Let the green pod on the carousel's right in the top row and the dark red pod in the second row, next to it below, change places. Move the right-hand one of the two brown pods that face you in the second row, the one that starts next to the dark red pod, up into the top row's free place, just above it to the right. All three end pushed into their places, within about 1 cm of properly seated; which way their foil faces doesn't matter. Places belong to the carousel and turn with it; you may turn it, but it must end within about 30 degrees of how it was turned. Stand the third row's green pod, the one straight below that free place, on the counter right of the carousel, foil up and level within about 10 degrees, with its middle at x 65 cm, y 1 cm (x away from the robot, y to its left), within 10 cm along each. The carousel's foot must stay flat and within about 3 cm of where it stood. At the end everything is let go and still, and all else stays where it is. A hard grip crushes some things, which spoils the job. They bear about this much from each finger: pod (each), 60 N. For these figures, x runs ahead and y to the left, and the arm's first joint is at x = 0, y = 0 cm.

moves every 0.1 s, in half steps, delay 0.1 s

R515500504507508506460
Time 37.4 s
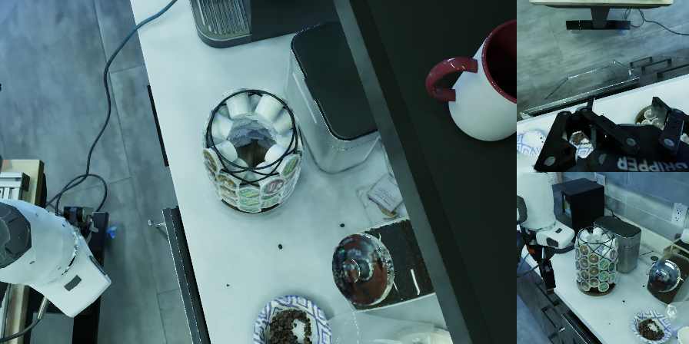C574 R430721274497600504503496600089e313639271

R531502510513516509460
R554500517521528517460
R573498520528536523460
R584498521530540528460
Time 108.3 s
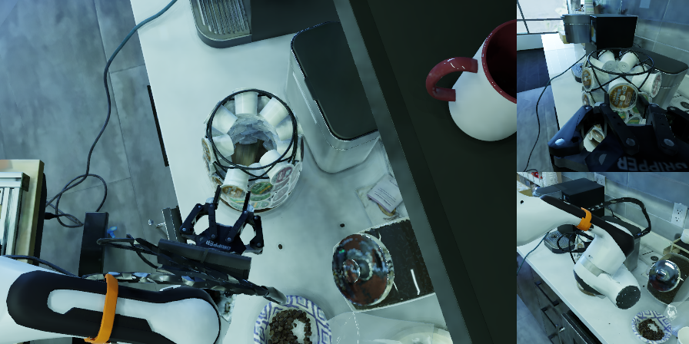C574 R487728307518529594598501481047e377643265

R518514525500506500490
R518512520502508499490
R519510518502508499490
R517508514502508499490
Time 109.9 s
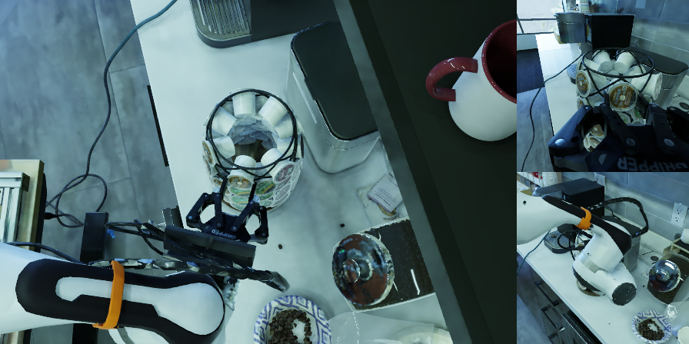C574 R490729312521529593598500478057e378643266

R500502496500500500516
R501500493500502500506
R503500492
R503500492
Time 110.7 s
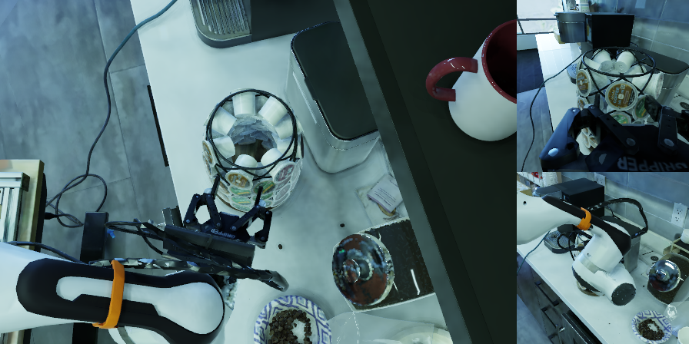C574 R490730311521529593597500478073e377643266

hold
R497496488
R493492475
R490510463502498499500
R485530456506496499500
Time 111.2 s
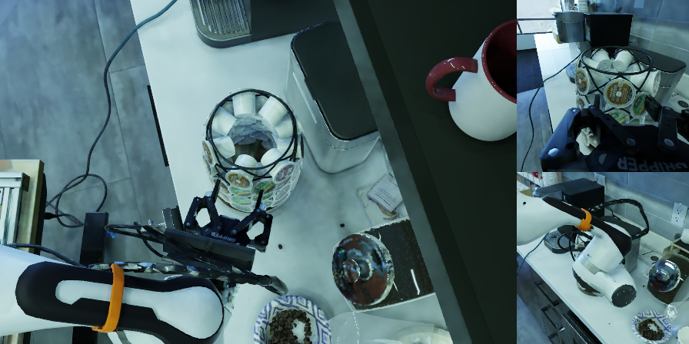C574 R490730308523529593597500476073e378643265

R484550470510492498500
R486568484513490499500
R494570505513490499500
R500562515513492499500
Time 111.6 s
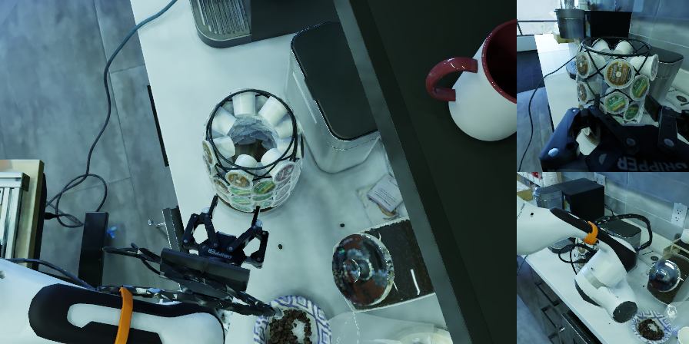C574 R488739304522526594597500477073e382646264

R506538517510494498500
R510522522508494499500
R513510525508494499500
R512506527505494498500
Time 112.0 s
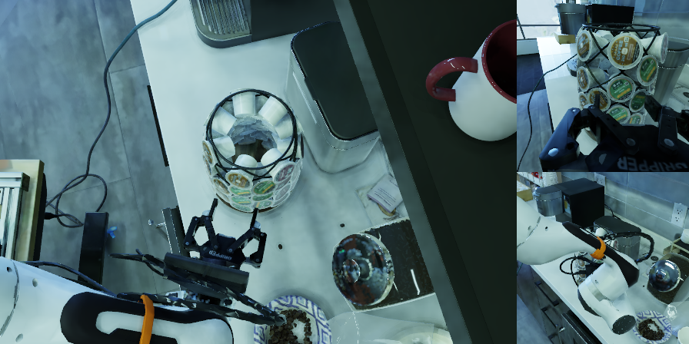C574 R488746306522523595597501478073e387649263

R510502522505494498500
R510500522504494498500
R510498522504494498500
R512498525
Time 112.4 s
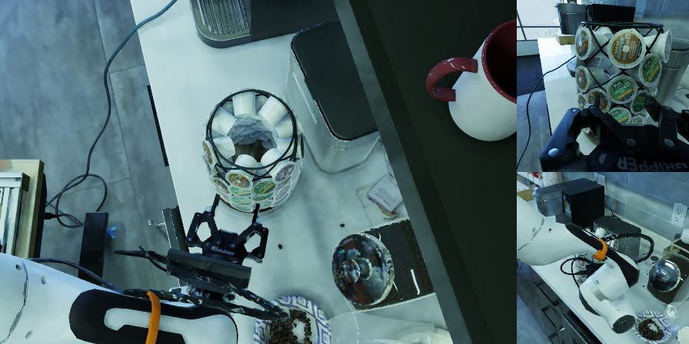C574 R489747308521522595598500479073e389650263

R510498522
R510500522
R510500522
R510500517
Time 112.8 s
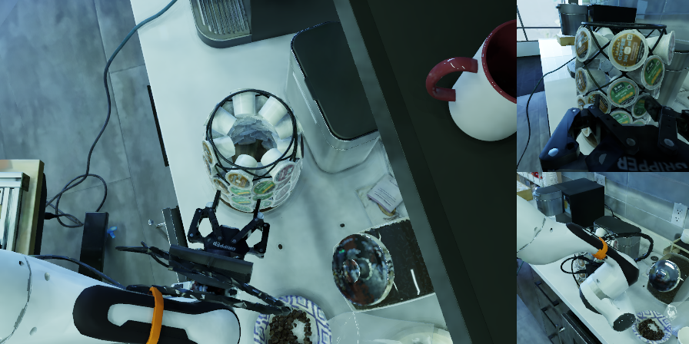C574 R489747310520521596598500479073e389650263

R508500514
R509500511
R509500509
R509500509
R509500509
R508500507
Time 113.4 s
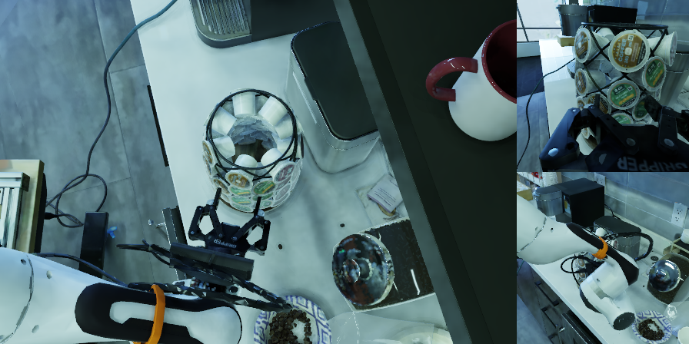C574 R489746311520521596598500480073e390651264

R505500506
hold
hold
hold
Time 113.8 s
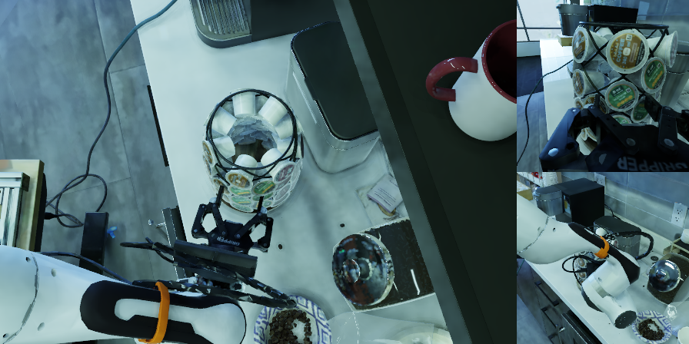C574 R490747312519521596598500481073e391651264

R497498499
R497498499
R496498500501502502500
R495498502
R495498502
R495498502
R495498502
R495498502
R495500502
R495498502
R496498500
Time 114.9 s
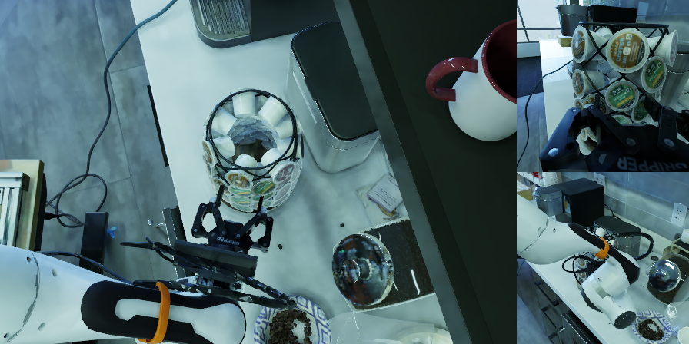C574 R490747312520520596598500480073e391652264

R497496499
R497496499
R497496499
R499496498
hold
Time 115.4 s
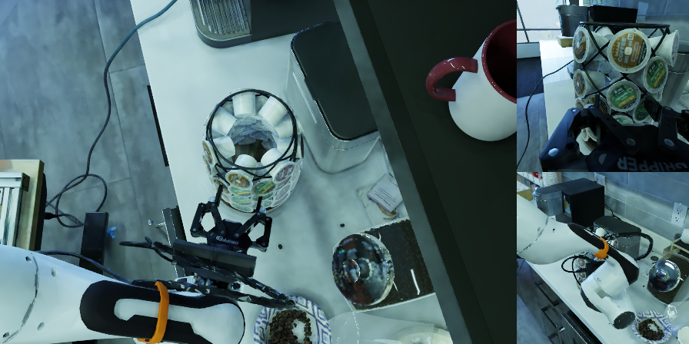C574 R490747312520520596598500480073e390651264

hold
hold
R502504499500502500464
R502504499500502500464
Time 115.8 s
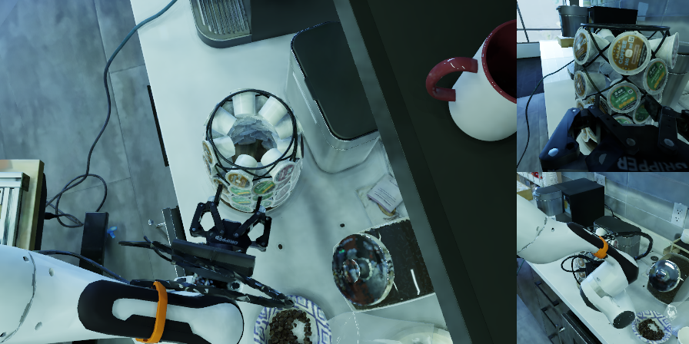C574 R490746313520520596598500480071e390651264

R502502499500502500466
R502502499500502500478
R503502501500500500488
R501504502498500501490
